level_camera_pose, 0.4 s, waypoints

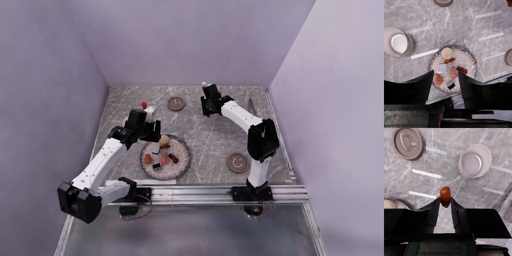R 104 819 610, -15 77 62, 97 -1 25, 30. L -178 778 428, 26 76 60, 96 -12 -26, 67. Camera 954, 2 86 52, 100 -2 0
R526705403485577562597499525030 L455695357526576560596488474067

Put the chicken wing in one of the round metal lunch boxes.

R541705431471578556588500547023 L463708342521586546593497463067
